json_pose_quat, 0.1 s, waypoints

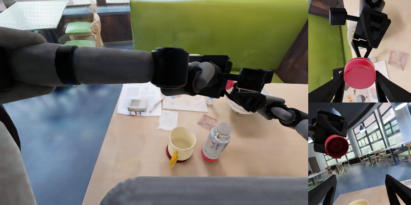R 446 -193 226, -3 91 40, 93 18 -33, 67. L 413 -138 291, 45 -68 -57, -63 21 -74, 41. Base. Camera 64 60 565, 70 0 -72, 0 -100 0
{"right": {"position": [0.446, -0.193, 0.226], "rotation": [0.698, -0.446, -0.316, -0.462], "gripper": 0.067}, "left": {"position": [0.413, -0.138, 0.291], "rotation": [0.036, -0.429, 0.777, -0.460], "gripper": 0.041}, "base": [0.000, 0.000, 0.000]}

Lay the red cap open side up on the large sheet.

{"right": {"position": [0.494, -0.173, 0.253], "rotation": [0.746, -0.423, -0.265, -0.441], "gripper": 0.068}, "left": {"position": [0.445, -0.117, 0.306], "rotation": [0.017, -0.365, 0.728, -0.580], "gripper": 0.000}}
